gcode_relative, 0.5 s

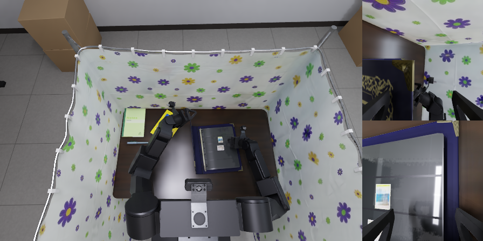R 423 -276 44, 46 33 -82, 9 -94 -33, 69. L 492 3 287, 46 -76 -45, 4 -49 87, 71. Camera 26 51 1289, 40 1 -92, -1 -100 -1

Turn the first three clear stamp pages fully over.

T1 G91 G1 X0.4 Y-0.2 Z-7.9 A-0.1 B0.2 C-0.2 S69.6
T2 G91 G1 X0.0 Y0.0 Z0.0 A0.0 B0.0 C0.0 S71.3
